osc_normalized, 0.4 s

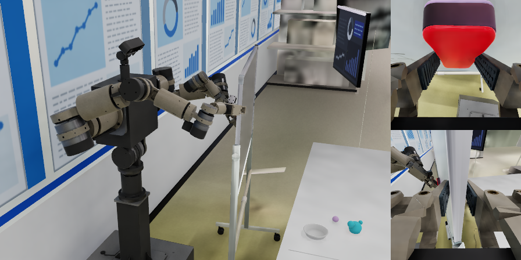R 532 -12 506, 12 96 -27, 99 -13 -2, 22. L 452 327 305, 59 8 -80, 14 -99 0, 50. Camera 935 -1682 1036, -32 88 -34, 94 34 0

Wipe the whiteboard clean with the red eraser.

[0.000, 0.000, 0.000, 0.000, 0.000, 0.000, 0.61, -0.014, 0.120, 0.017, 0.000, 0.000, 0.000, -0.20]
